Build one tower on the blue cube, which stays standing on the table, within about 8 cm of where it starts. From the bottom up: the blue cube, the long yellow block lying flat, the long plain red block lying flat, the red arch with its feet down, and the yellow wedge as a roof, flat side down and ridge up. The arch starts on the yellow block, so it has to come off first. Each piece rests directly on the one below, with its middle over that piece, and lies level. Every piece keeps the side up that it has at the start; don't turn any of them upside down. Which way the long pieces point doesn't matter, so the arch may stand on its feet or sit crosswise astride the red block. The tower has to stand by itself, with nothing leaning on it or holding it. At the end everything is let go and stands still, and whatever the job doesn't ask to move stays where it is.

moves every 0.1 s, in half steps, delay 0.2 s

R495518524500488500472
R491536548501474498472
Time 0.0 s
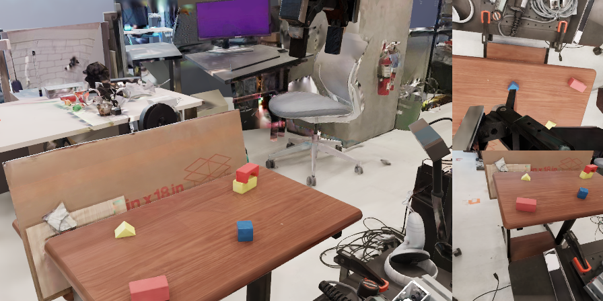C522 R530528397493600497433493426087e614459309

R488544560501470498475
R486554576501464498485
R483556582503460497500
R482548579503462497500
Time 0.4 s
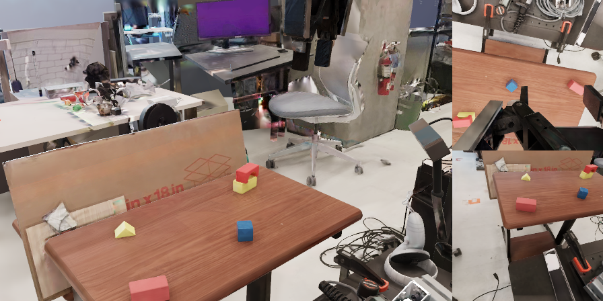C522 R530533402494600495443492418059e611457313

R481546583503460497500
R479546587505458498500
R479540582505462498500
R480544585505460498500
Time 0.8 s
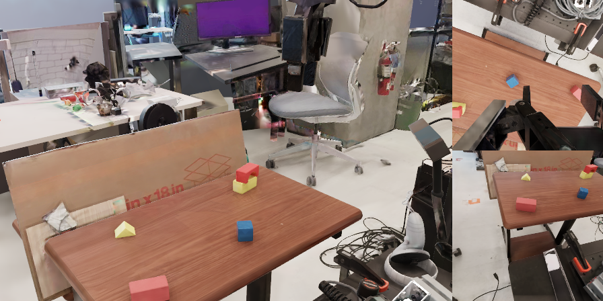C522 R528542412495600494459493409060e605453322

R478546589505458498500
R481540583505462498500
R479544587503460497500
R480546591505458498500
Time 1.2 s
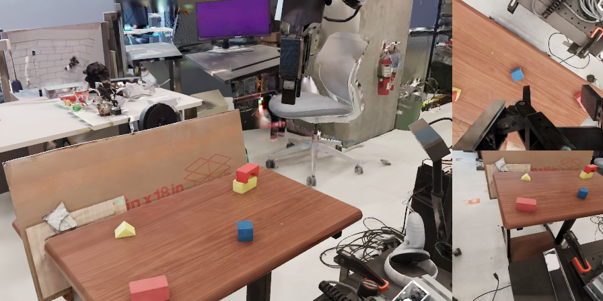C522 R526549422496600494477494403060e598451332

R479542587505462498500
R478546589505460498500
R478548590505458498500
R476544583505462498500
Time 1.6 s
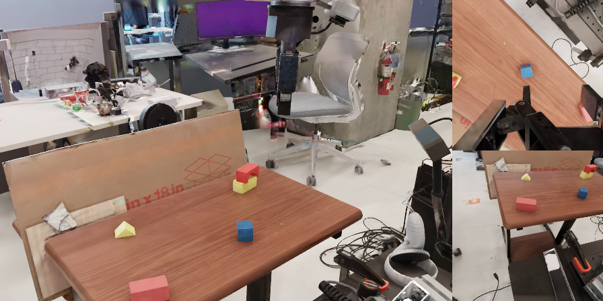C522 R525557432498600495495494400060e590451341

R475546587504462500500
R473548591504460500500
R472544584504464502500
R471546585503462503500
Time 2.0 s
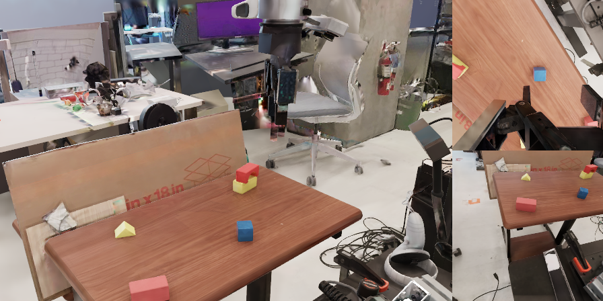C522 R524564442500600496515496401060e582452350

R470550589503460503500
R472544584503464503500
R474548589503464503500
R475550591503462503500
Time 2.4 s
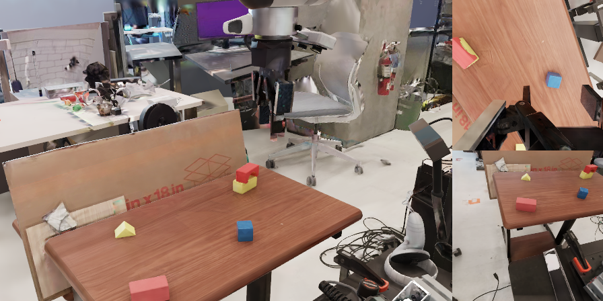C522 R521572452501600497533497406060e574455358

R475546587503464503500
R476548590503462503500
R472550593502460505500
R471546585502464505500
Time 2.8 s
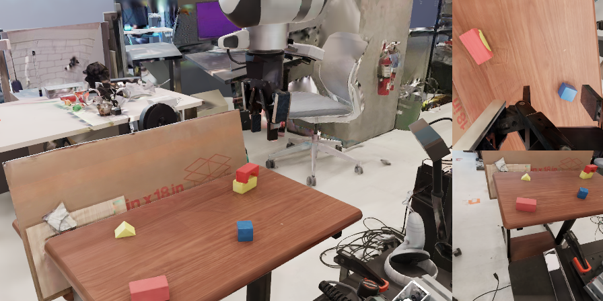C522 R520579462503600498550497414060e566460367

R470550589502464505500
R470548587502464505500
R469546585502464505500
R474532567502474505500
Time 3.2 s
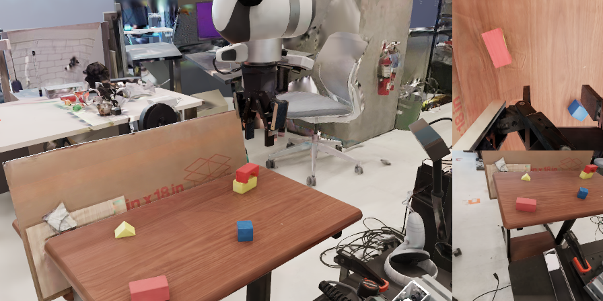C522 R518586472503600498565496424060e561466375

R475526559501478507500
R476520553503482508500
R476516548503482508500
R477514545501484507500
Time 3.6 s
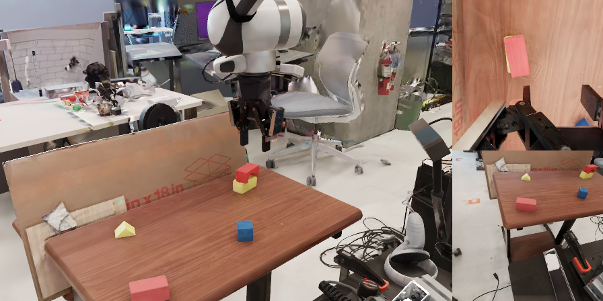C522 R517592479503600498574496433060e558472382

R479512539501486507500
R481512535501488507500
R483510532501490507500
R483508530502490505500
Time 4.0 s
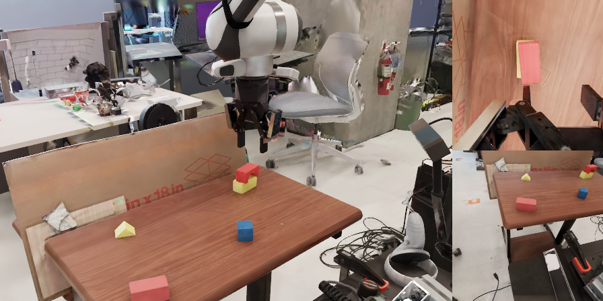C522 R516595483503600499579497439060e557475385

R483508530502490505500
R482504527501492507500
R485502522501496507500
R486498518501498507500
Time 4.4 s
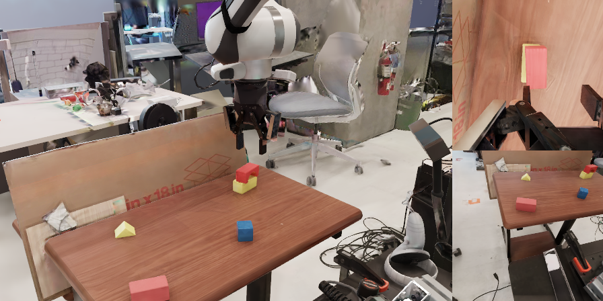C522 R515596486503600499582497442060e556477387

R488496514502498505500
R486494514502498505500
R486494512500498504500
R489496511
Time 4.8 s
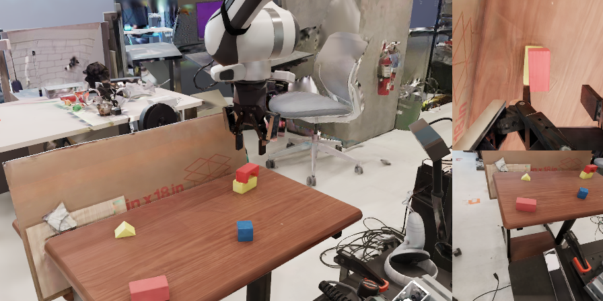C522 R515597486503600500582498443060e556478388

R494500508
R498502504
hold
hold
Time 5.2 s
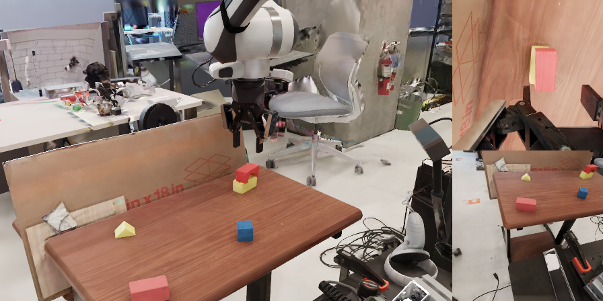C522 R513596488501600500582499443060e556479388

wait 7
R501524503
R503546508500502500500
R502562510
R502566516
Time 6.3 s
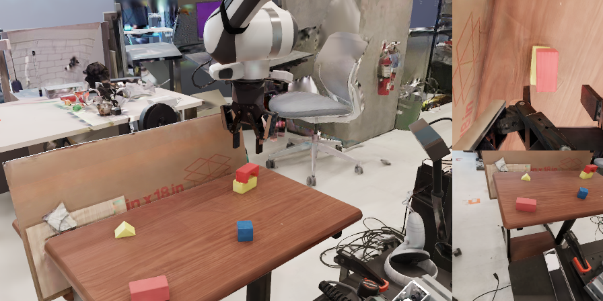C522 R513598488501600499582499443060e555480389

R498558521
R496538520
R495528517
R494524515
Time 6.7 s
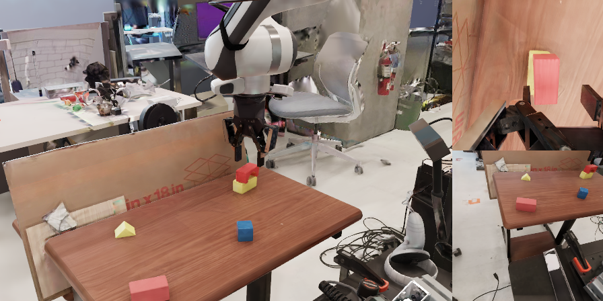C522 R515607488502600498582497442060e554483392

R495522513
R495524513
R495524513
R495526513
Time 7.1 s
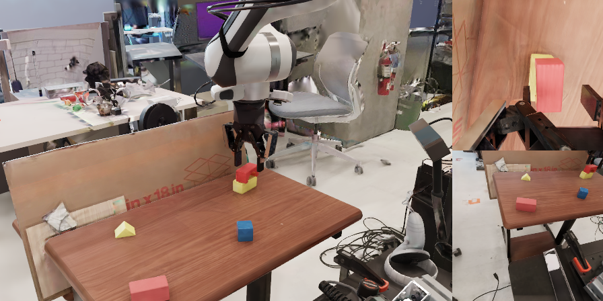C522 R514609488502600498582498442060e554485393

R495524511
R495518511
R495512511
R495506511
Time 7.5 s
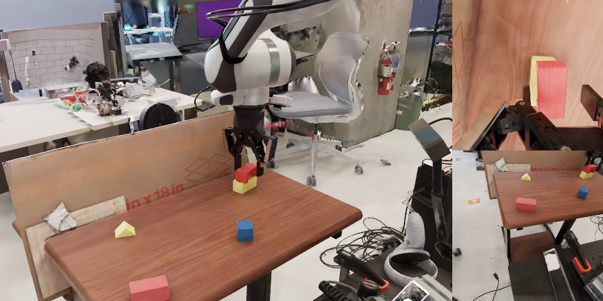C522 R514612488502600498582498442060e553487394

R495504511
R496504509
R498504506
hold
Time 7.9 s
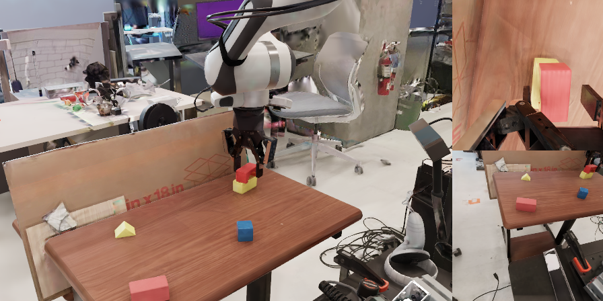C522 R514613490501600499582499443060e553487394

hold
hold
hold
hold
